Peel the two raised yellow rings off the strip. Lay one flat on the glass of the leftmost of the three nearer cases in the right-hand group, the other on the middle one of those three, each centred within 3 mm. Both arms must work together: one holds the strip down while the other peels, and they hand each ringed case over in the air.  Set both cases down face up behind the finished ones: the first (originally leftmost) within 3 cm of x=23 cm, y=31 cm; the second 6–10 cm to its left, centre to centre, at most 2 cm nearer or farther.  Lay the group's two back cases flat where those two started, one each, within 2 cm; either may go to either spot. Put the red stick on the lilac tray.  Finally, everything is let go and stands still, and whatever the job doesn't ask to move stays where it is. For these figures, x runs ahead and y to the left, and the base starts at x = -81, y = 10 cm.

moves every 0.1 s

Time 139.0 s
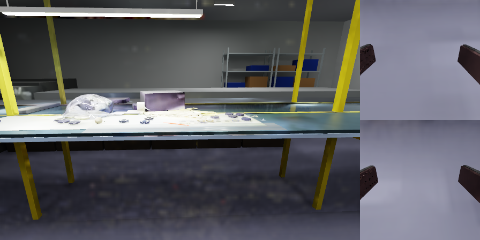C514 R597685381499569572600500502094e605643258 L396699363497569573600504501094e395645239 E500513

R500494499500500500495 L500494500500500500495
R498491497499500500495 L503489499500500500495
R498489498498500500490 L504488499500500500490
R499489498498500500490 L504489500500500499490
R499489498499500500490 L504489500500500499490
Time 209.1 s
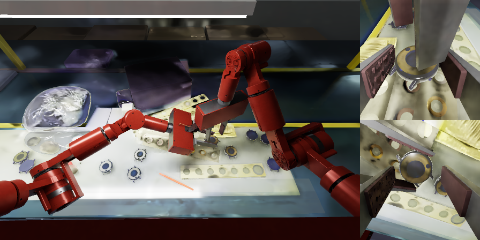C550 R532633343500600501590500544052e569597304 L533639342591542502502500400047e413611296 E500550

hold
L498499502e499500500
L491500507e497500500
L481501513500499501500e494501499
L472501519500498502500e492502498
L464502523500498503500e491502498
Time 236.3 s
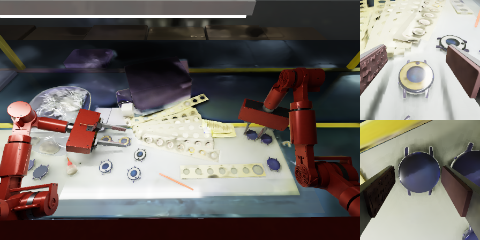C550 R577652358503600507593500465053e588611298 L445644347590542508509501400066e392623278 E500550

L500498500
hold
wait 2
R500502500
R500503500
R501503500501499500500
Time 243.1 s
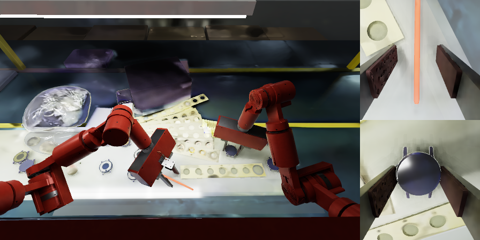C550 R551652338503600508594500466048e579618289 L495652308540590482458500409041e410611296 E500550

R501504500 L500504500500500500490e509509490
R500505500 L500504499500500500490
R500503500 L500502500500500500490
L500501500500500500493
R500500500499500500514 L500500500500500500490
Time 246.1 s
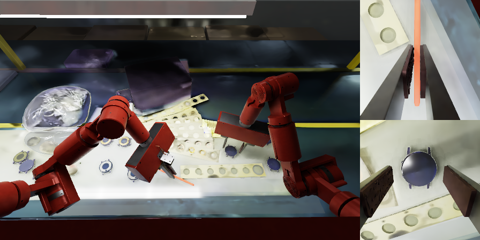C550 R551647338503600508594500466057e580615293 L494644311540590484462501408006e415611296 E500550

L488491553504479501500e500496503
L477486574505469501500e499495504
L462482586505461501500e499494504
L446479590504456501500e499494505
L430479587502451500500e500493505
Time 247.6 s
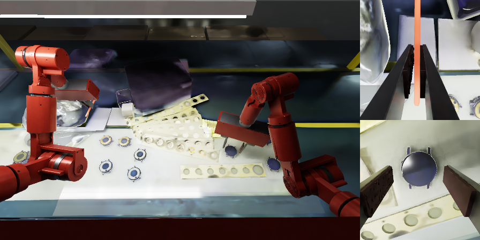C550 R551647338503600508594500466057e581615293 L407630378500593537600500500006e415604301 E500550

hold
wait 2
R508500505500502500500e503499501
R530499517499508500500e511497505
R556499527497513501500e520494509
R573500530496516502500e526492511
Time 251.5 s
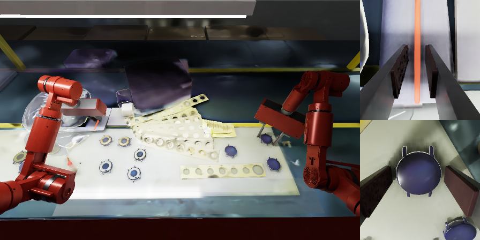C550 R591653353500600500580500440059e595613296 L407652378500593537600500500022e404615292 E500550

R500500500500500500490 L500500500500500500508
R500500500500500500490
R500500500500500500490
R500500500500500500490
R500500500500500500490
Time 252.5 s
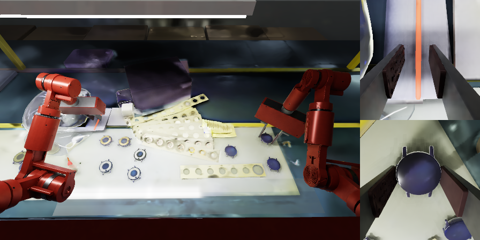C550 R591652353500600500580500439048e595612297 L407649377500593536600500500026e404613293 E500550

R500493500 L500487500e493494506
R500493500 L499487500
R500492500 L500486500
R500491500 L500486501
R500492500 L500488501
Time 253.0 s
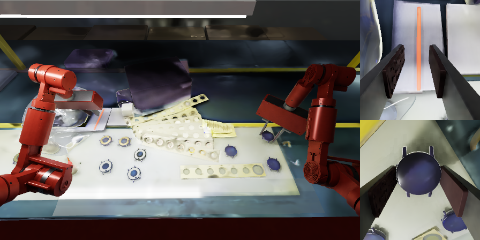C550 R591648353499600500580501440048e594611299 L406642378500593536600500500026e402611296 E500550

R500496500 L500493500
hold
hold
hold
R491501494e491504496
R471503479500499499500e471512486
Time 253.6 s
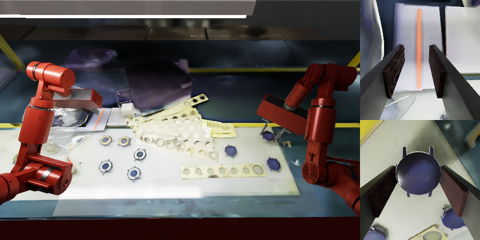C550 R588647351501600501579500439048e592611298 L406641377500593536600500500026e402610297 E500550

R458503467e458516478
R466502471500500501500e466511481
R486501487e485505491
R497500498
hold
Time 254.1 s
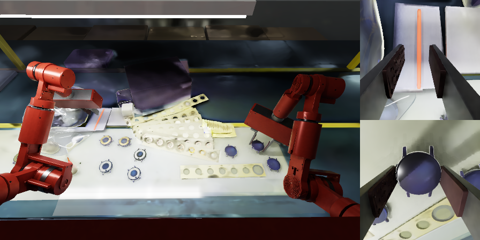C550 R577648341500600500580500440048e580616291 L406641377500593536600500500026e402610297 E500550

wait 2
R500503500
R500505500499501500500
R501506500
R501506500
R500506500
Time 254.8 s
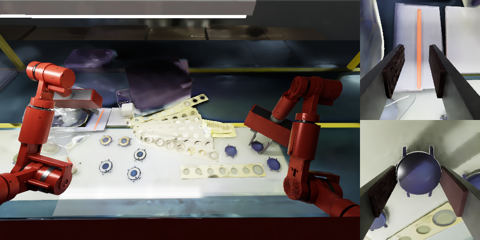C550 R578651342500600500580500440048e580616290 L406641377500593536600500500026e402610297 E500550

R499505500
R500504500
R500504500
R500505500
R500505499
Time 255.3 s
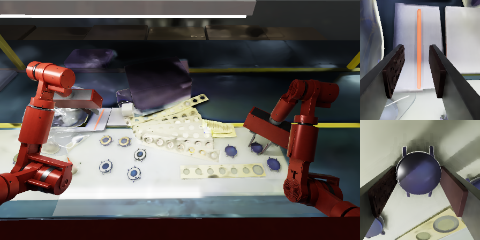C550 R578653342500600500580500439048e580617289 L406641377500593536600500500026e402610297 E500550

R500502499
Re505501500
R500500500500500500514e505501501
R500500500500500500509
hold
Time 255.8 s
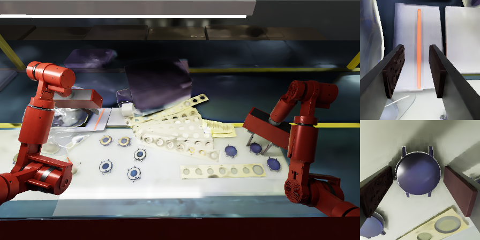C550 R577654342500600500580500439058e581617289 L406641377500593536600500500026e402610297 E500550

hold
hold
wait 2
R500489500
R500477500
R500474501
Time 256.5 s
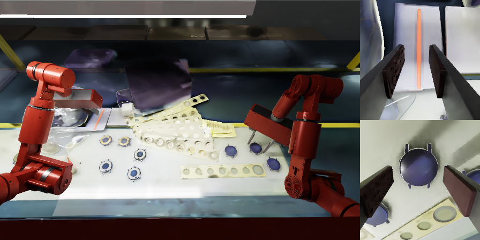C550 R577648341499600499580500439057e581615292 L406641377500593536600500500026e402610297 E500550

R500474501
R500485501
R500496501
hold
hold
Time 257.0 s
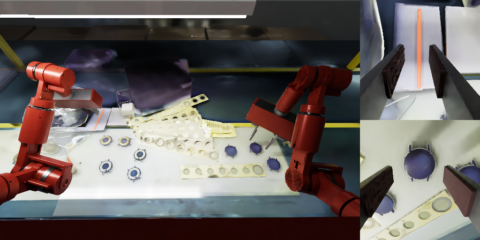C550 R577642342499600500579501439057e581613295 L406641377500593536600500500026e402610297 E500550

hold
hold
hold
hold
hold
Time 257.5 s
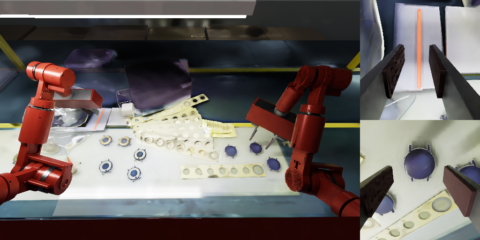C550 R577642342499600500580501439057e581613295 L406641377500593536600500500026e402610297 E500550

hold
hold
hold
hold
hold
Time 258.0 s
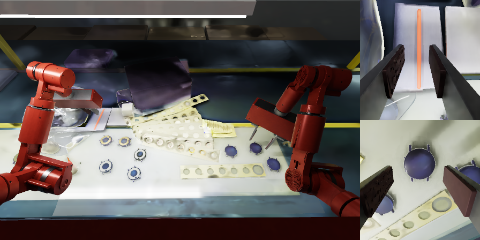C550 R577642342499600500580501439057e581613295 L406641377500593536600500500026e402610297 E500550

done
